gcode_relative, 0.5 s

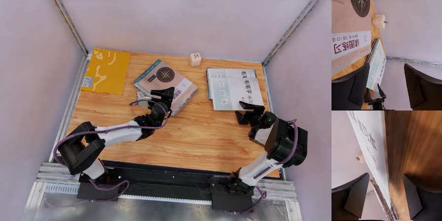R 406 -383 38, 88 6 -47, -47 1 -88, 65. L 377 14 185, 96 -9 -26, 25 -13 96, 61. Camera -42 17 921, 41 1 -91, 7 -100 2

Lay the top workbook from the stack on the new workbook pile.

T1 G91 G1 X11.1 Y0.2 Z-1.8 A0.0 B-3.6 C0.3 S0.0
T2 G91 G1 X-4.8 Y-42.3 Z17.3 A-2.6 B-0.9 C-2.6 S68.8
